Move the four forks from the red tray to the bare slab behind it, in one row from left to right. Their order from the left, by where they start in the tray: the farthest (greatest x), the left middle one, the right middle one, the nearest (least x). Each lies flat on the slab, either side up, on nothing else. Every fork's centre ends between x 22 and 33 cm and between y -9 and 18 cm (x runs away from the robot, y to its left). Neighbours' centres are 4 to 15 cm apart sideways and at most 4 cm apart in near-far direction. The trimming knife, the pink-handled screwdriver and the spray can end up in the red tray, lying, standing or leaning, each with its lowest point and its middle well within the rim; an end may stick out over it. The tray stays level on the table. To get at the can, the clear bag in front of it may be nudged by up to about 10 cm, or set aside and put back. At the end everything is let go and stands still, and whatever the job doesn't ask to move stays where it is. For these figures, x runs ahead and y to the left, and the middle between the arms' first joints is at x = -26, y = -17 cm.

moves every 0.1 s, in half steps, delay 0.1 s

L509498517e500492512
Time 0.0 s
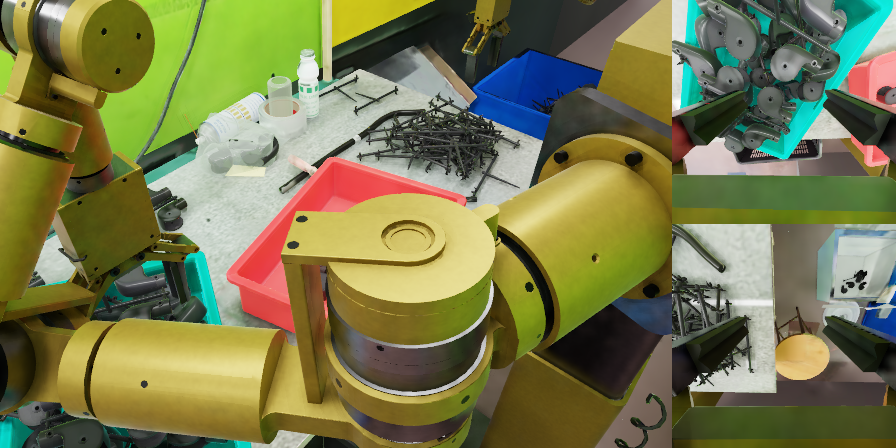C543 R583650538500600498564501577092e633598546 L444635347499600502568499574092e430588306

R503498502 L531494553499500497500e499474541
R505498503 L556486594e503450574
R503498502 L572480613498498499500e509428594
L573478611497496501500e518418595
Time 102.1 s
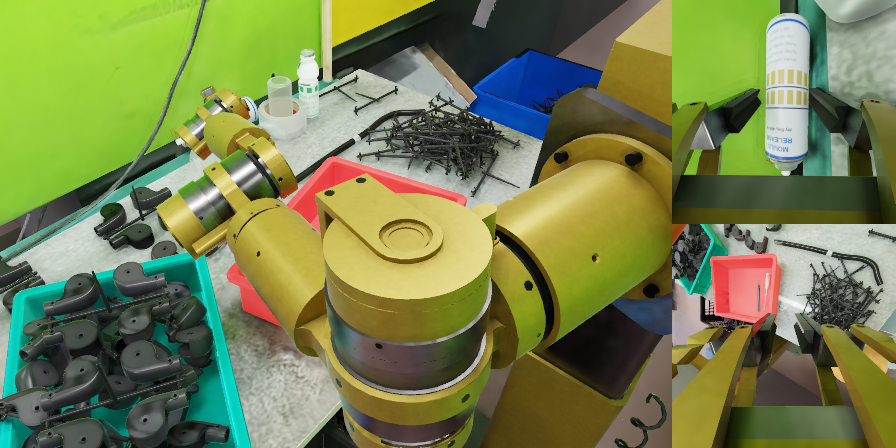C543 R558589467472592473529535589024e612546533 L435664514475556579546579459064e478597374

hold
hold
L503500499500500500495
L504502498500500500495
L503504499501500498492
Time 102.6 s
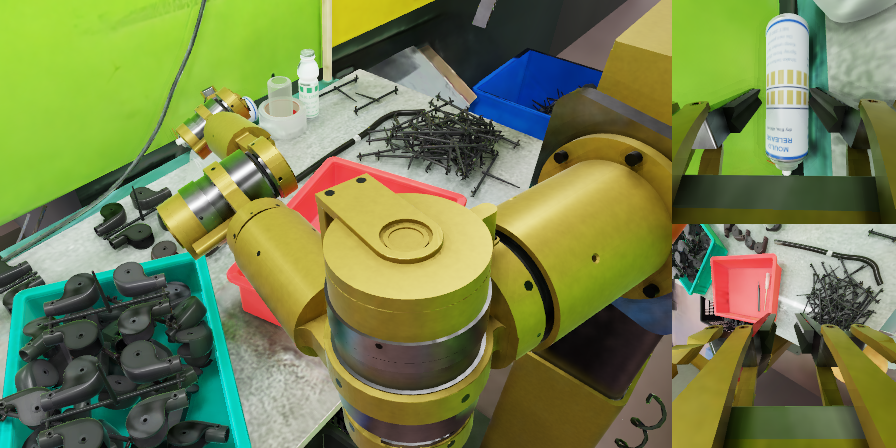C543 R558589467472592473529535589024e612546533 L435664514475556579545579458061e478596374

L501504498501500498492
L499504497498500499492
L500500500498500499492
L498498499499500502495
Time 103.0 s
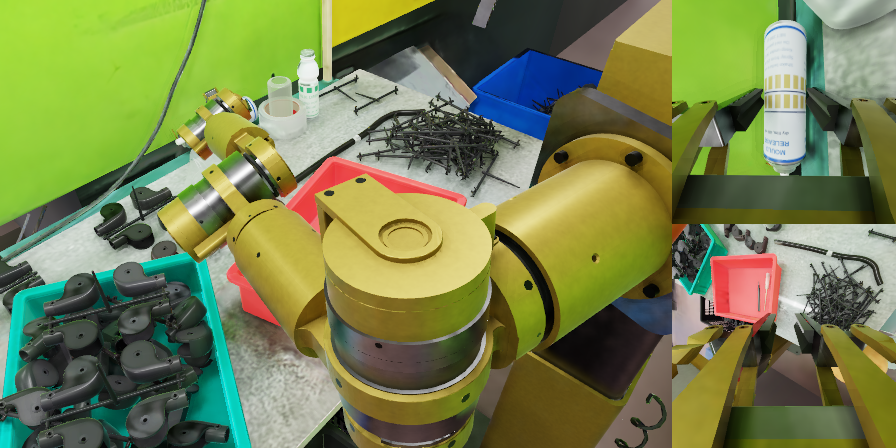C543 R558589467472592473529535589024e612546533 L436664514475556579546579459056e478596374

L498500499499500502495
L500500500500500500506
hold
L502490497500500500490
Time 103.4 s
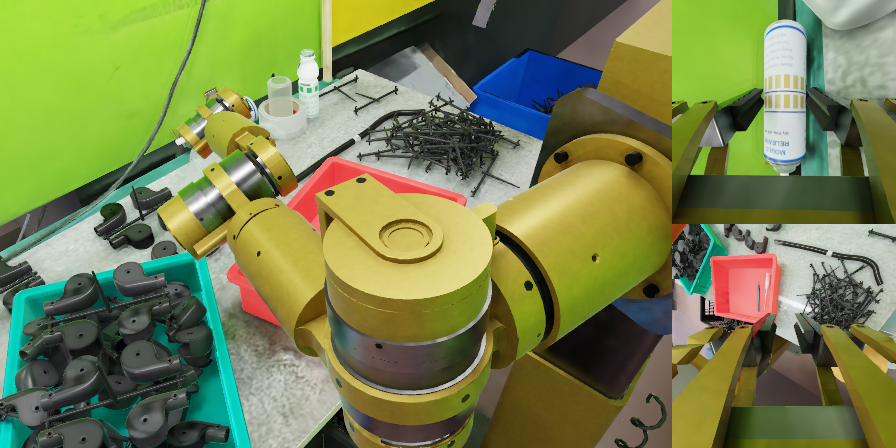C543 R558589467472592473529535589024e612546533 L436664514475556579546579458056e478595374

L504478493
L505478496
L499476497
L501474494
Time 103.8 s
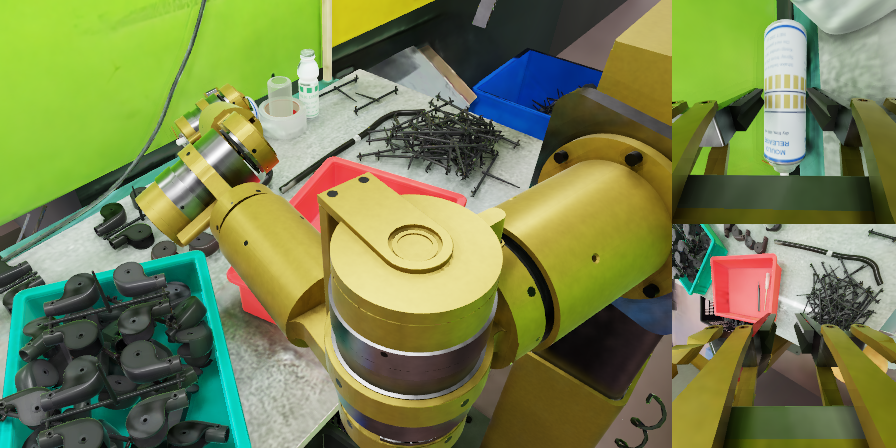C543 R558589467472592473529535589024e612546533 L438663512476557578546578457056e473587373

L500464493
L498462492
L498474496
L497474498
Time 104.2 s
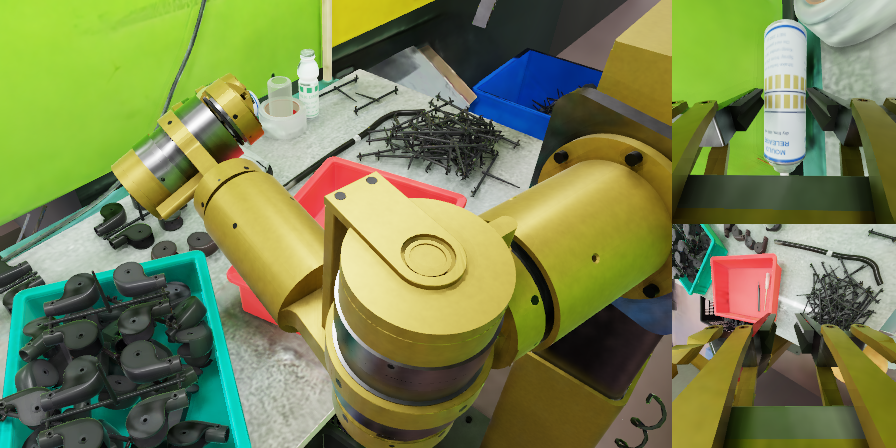C543 R558589467472592473529535589024e612546533 L439658510476557578546578457056e470576373

L502474497
L501466498
L501464498
L504468493
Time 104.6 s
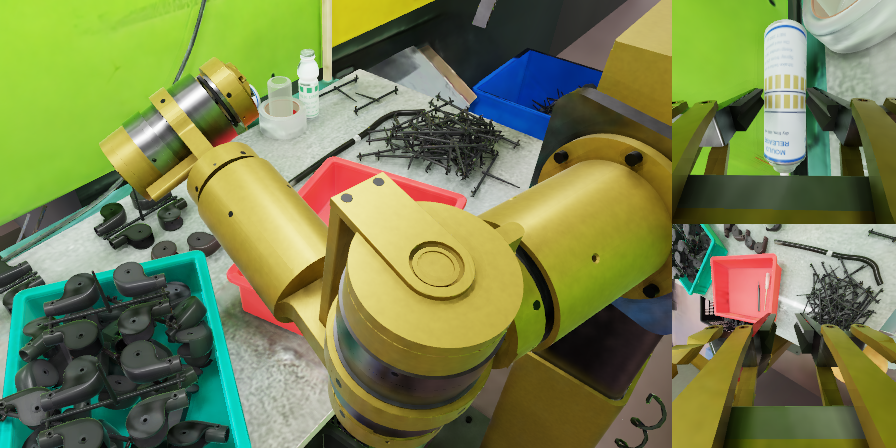C543 R558589467472592473529535589024e612546533 L439654509476557578546578457056e469571373

L507472488
L508472486
L507470488
L507470488
